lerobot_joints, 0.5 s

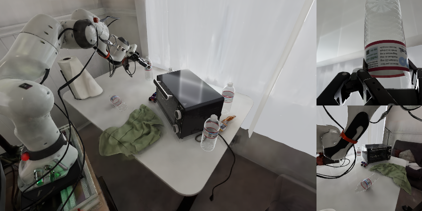R joints 39 58 -2 -68 -61 137 101, 729 427 125, 67 -24 -70, 33 94 -1, 57. Camera 154 -572 635, 42 66 -62, 81 -58 -7
{"j1.pos": 38.8, "j2.pos": 58.0, "j3.pos": -2.1, "j4.pos": -68.4, "j5.pos": -61.0, "j6.pos": 136.9, "j7.pos": 100.6, "grip.pos": 66}

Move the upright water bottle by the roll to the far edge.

{"j1.pos": 38.8, "j2.pos": 60.1, "j3.pos": -2.7, "j4.pos": -66.2, "j5.pos": -62.8, "j6.pos": 138.7, "j7.pos": 101.4, "grip.pos": 20}
